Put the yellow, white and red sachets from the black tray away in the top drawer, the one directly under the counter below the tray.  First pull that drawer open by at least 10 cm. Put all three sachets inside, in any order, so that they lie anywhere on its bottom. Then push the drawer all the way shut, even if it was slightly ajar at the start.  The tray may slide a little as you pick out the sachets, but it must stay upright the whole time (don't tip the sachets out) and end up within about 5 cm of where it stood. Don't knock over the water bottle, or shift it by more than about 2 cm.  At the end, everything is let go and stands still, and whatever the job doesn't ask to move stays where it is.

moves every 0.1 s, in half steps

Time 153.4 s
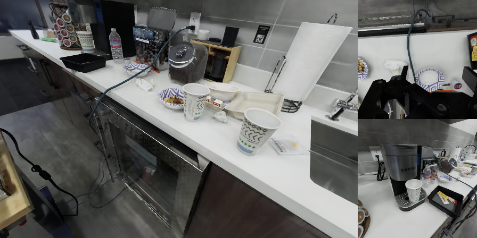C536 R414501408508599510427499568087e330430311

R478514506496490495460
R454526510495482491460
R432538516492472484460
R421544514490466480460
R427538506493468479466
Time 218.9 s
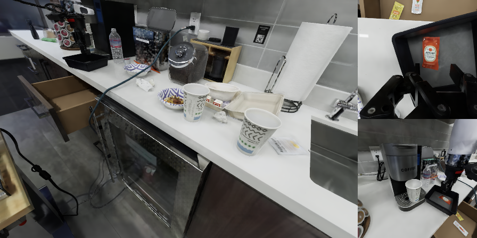C536 R377559467508600494420510559054e362444362

R501498496
R498498496
R498498496
R498498496
R499498494
R499498494
R501498496
R501498496
R501498496
R501498496
R501498496
R501498496
R501498496
R501498496
R501500496
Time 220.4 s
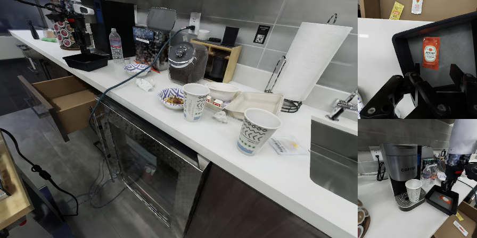C536 R377559467508600494420510559054e362444362

hold
hold
hold
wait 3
R495522494500498497500
R490542487496494495500
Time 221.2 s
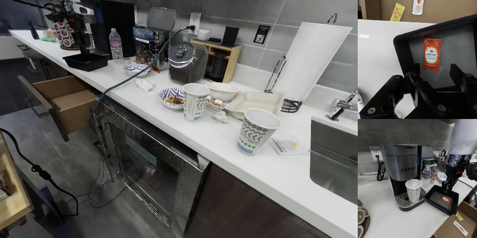C536 R377559466508599493420510559054e362444362

R489562489498494493500
R486574495499494494500
R488580506
R490578513
R494562518
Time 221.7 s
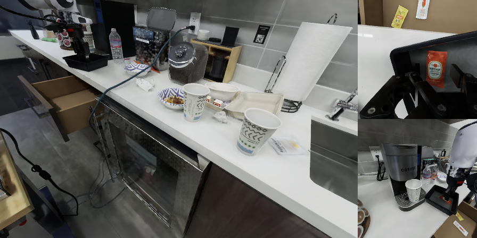C536 R375570461511599491418514556054e363445364

R496552522
R496544522
R496540522
R494538524
R496532522
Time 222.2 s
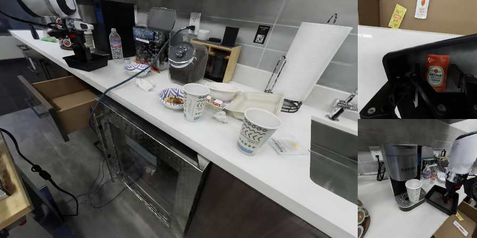C536 R376575462511599491418514556054e365448366

R492526517504500501500
R489522511505500504500
R488522509506500505500
R489520507510500510500
R491518505513500515500
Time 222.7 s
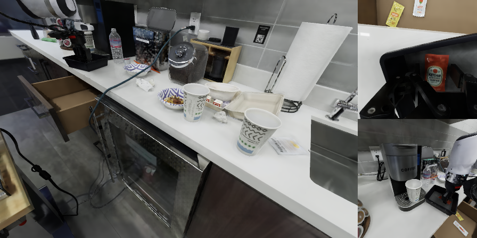C536 R375576463511599493418513556054e365448366

R490516503513500520500
R489516501513498523500
R489514501509498517500
R489514501507498513500
R487514500504498508500
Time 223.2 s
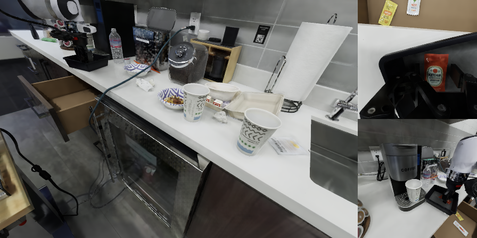C536 R376577463503600499418503557054e367447364

R484512501501498508500
R484512501501498508500
R484512501501498508500
R487512500502498507500
R489512501
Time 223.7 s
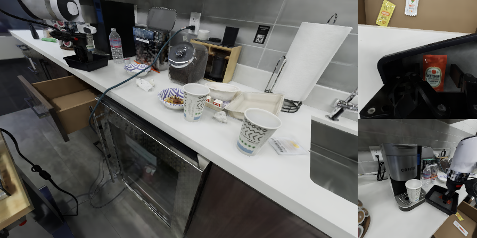C536 R375577463501600500417501556054e368447364

R490512500
R490510500
R490510500499500502491
R490510500499500502491
R493510499499500502476
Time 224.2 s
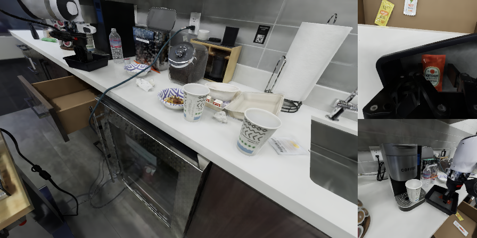C536 R375577463501600501417500556044e368447363

R494506498498500503484
R494506498498500503460
R495506496498500503465
R495506496498500503465
R495506496499500502465
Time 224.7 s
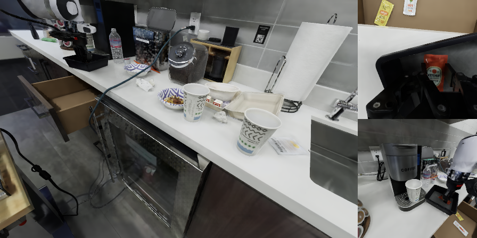C536 R375576463501600501417500556035e368447363

R495506496
R495506496
R495506496
R495506496
R495506496
R495506496
R495476496
R495444496
R487402487
R484362478
R470370457496504495490
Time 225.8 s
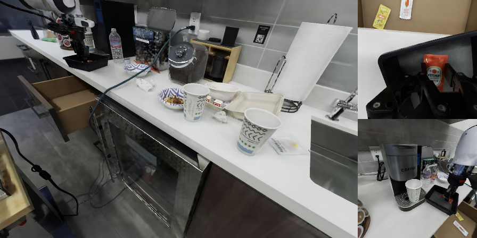C536 R372567463496600501418496557035e364443359

R456396436498508493490
R447428418496512492490
R463456431498510493490
R464470429498510493490
R461476432501512493490
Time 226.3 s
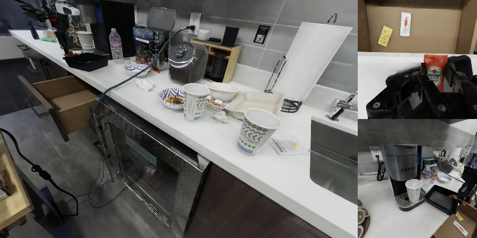C536 R361558451497600499421498561035e351435349

R451478429501514493490
R462476448503510492490
R460478447505512491490
R455480447505512491490
R445484440506514492490
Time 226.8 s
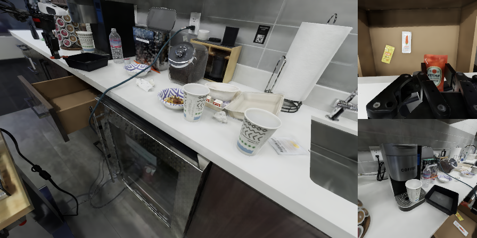C536 R352559439496600498425499566035e340432341

R456482456506512492490
R466508471507508491490
R477532487507506491490
R476558494505506494490
R482576507504504495490
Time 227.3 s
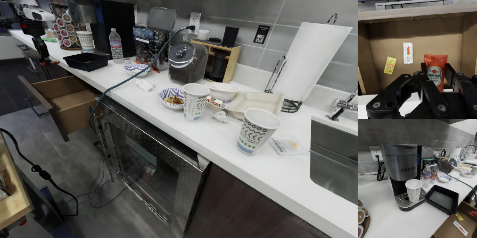C536 R346566431499600499428500569035e335431338

R488584521
R494590534
R495570539
R495572542504504505490
R499576544505504504490
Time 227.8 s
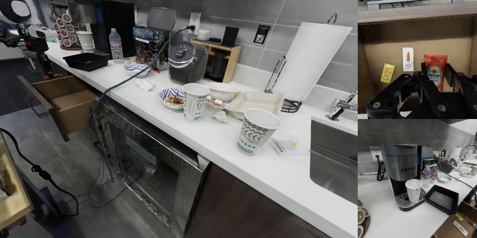C536 R346582430501600499428501569035e348435349

R500582548
R496568548
R495574549
R496578550
R501580551e532562586
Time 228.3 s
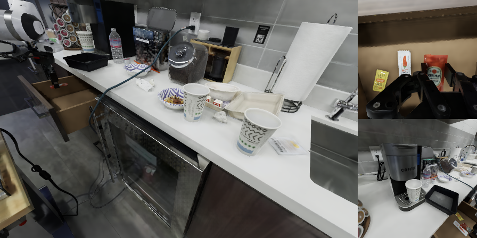C536 R346596432499600499428500569035e360442360

R503590548e524568590
R503596548
R506590548
R507586546
R509578545
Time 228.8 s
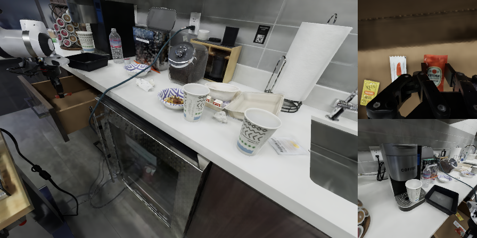C536 R345610434498600499428499570035e364451372

R510568543
R509556540504500495490
R511546539504500495490
R512538537504500495490
R512532537503500492490
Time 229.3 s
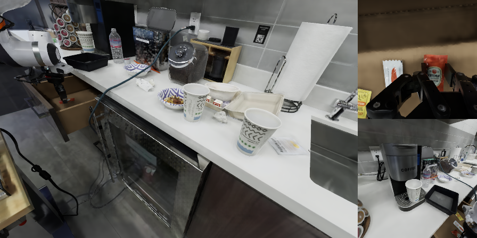C536 R346620435497600498429499570035e365459379

R511530534503498492490
R510528533505498494490
R510526533505498494490
R511526531505500494490
R511522531505500494514
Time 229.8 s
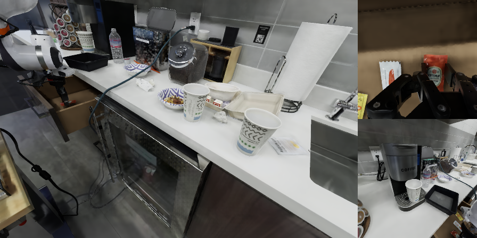C536 R346623436497600498429499570035e365462382

R510516530505500494512
R510512530503500492512
R510508530503500492507
R511506529503498492500
R512506527503498492500
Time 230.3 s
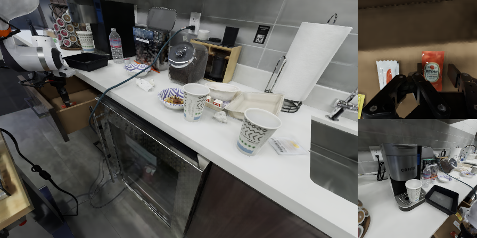C536 R346624437498600499428499570047e365463383

R510506523502500494500
R506506515
R504504505
R503502500
R502500497
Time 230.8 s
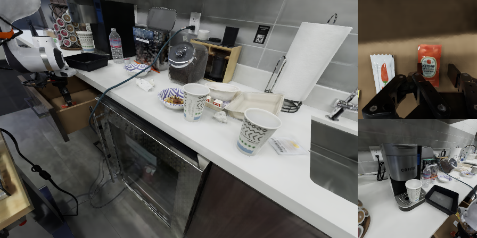C536 R347625440499600500429499570047e364465384

R502498497
R502498497
R501498496
hold
hold
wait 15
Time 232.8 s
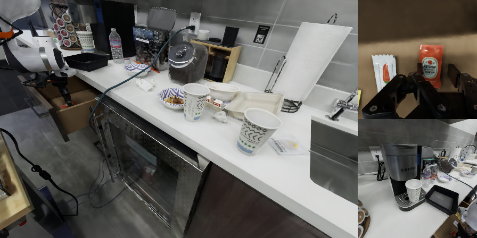C536 R347625439500600500429500570047e364465384

hold
hold
R500498503
R502498504
R502498504
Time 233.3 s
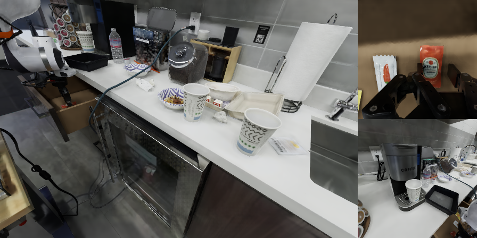C536 R347625439500600500429500570047e364464384

hold
hold
hold
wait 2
R496472499
R494442498
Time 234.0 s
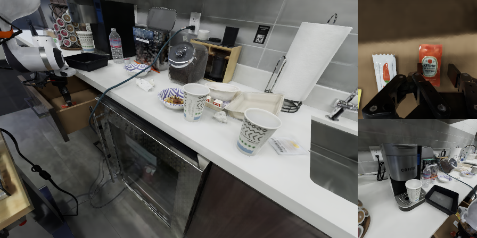C536 R347625440500600500429500570047e364464384

R495400491
R495366484
R496344476
R496334472
R499334466493496489460
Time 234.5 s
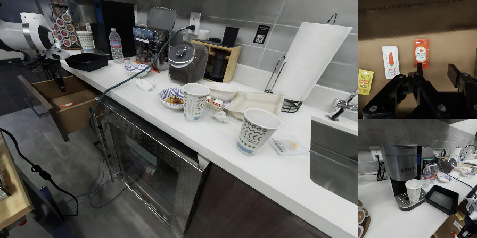C536 R345604441499600501429498571047e364450370

R498336463489492481460
R482362445484492475460
R464386429482492474466
R451428414486492479477
R446460410488494483487
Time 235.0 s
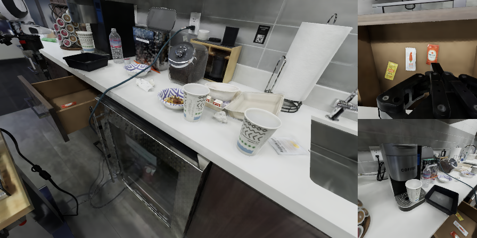C536 R341580431513599491427515567003e348436352

R452482422493496487500
R451490426495498491500
R445490430495500491500
R448488440496500492500
R444488439497500490500
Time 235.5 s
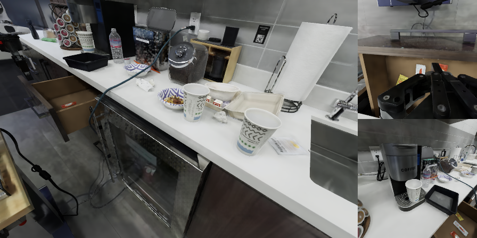C536 R333580416521596485426526562000e338432345

R441488436496500489500
R444490442497500490500
R448512447496498489500
R454536452496498489500
R464538467496498492500
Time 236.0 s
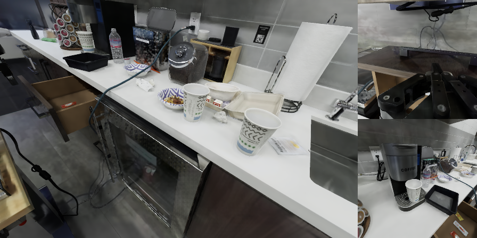C536 R326582402532593481428537559000e333432341

R473562486
R480580503494500501500
R480576510495502504500
R480578520494502505500
R481574531495502504500
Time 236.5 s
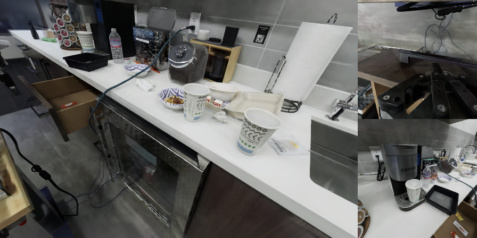C536 R328592399537591481429541557000e341436354

R488558541500500500500e533548591
R493544545505498496500e517538569
R498530549509494495500
R502520552513494493500
R517514566516492489500
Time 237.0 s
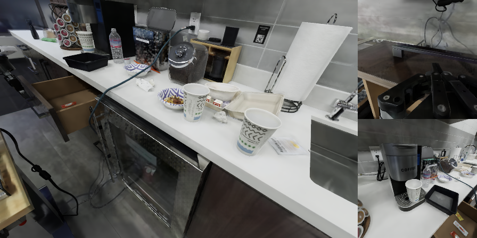C536 R330597403541590485429542557000e345440362

R528512578518490486500
R538514588522488484500
R550514602523486483500
R543512594520490487500
R548510601521490486500
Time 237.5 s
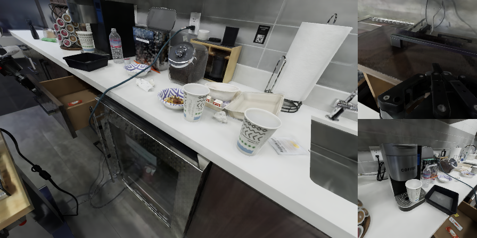C536 R338598414551586500429542556000e345442365

R552510603522490484500
R540510589518490486500
R543510594519490485500
R550510599521488483500
R540510589518490486500
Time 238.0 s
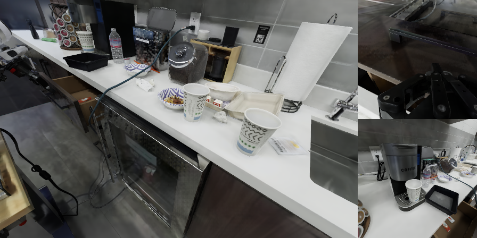C536 R346598424558581512429542556000e347444368

R545510595519490485500
R551510600523488483500
R540508589519490485500
R545508595521488483500
R550508599521488483500
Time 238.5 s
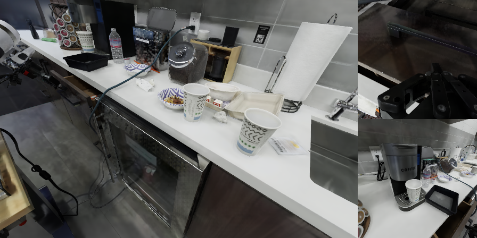C536 R356599435564572526430543557000e348448373

R540508589518490486500
R541508587518490486500
R539508586517492488500
R534510580513492490500
R529510573508496493500
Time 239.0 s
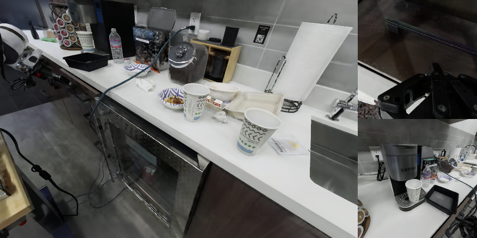C536 R364599445568564535430543557000e350451377

R527510569505496496500
R524510567
R522510563
R520512559
R518514555
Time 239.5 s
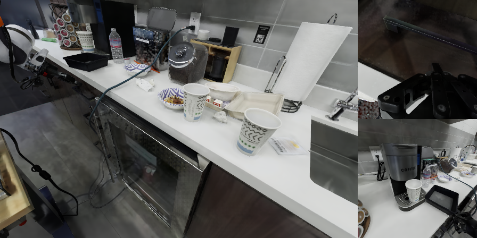C536 R368598451569562536431542559000e351453378

R514514547
R514516544
R514516547497496500500
R519516550
R523516556
R523516556
R523516556
R523516556
R523516556
R523516556
R523516556
R523516556
R523516556
R503512532
R485510509
R467500487
R449492465
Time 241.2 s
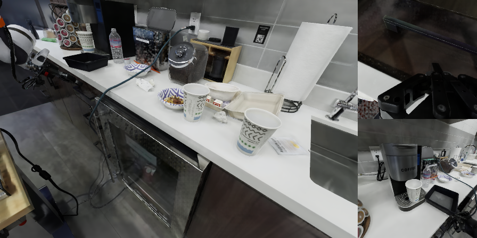C536 R367598451569562537431542558000e351453378

R444488454
R439466438497498500540
R439444428497500500540
R444426426497502500540
R446416426497502500540
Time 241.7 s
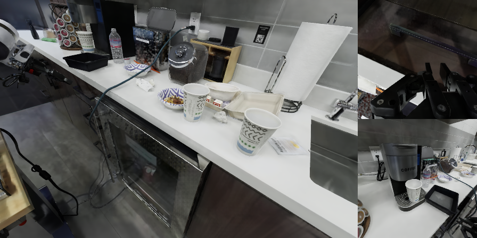C536 R357591443568562538430542558027e346447372

R463436443497500500540
R478460460496500499540
R487484475494500501540
R489502481492500504537
R487508487492500504527
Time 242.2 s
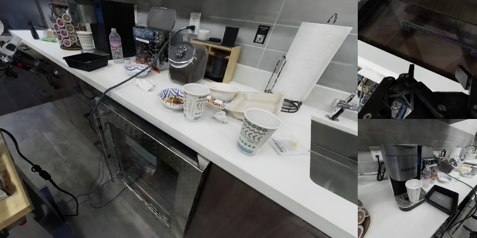C536 R355584438570560539431542558075e342441364

R486510489492500504517
R486508492494500505508
R488506496495500504500
R494502501
hold
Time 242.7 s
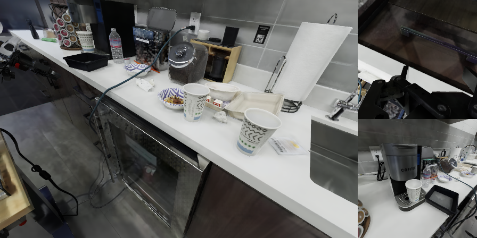C536 R353585437568563537430543557088e342441364

R502500504
R502500504
hold
hold
hold
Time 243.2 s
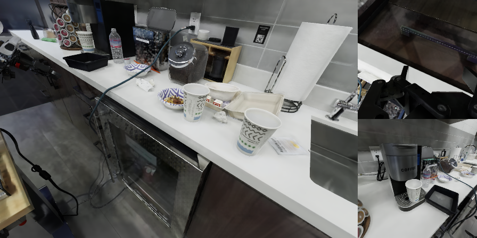C536 R354585437568563537430543557088e342441364

hold
hold
hold
hold
hold
